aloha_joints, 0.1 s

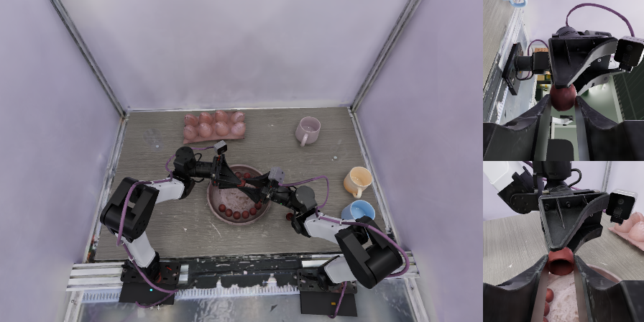R joints 32 85 25 72 -39 7, 260 -8 223, 31 94 17, 95 -31 0, 28. L joints -22 103 46 58 72 -91, 270 14 218, -5 -100 0, 0 0 100, 28. Camera -105 -13 1002, 50 2 -86, 5 -100 0
[-0.384, 1.795, 0.801, 1.016, 1.251, -1.591, 0.31, 0.565, 1.483, 0.438, 1.259, -0.673, 0.123, 0.32]

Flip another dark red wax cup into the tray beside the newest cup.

[-0.384, 1.795, 0.799, 1.020, 1.250, -1.593, 0.26, 0.565, 1.483, 0.438, 1.260, -0.674, 0.123, 0.26]
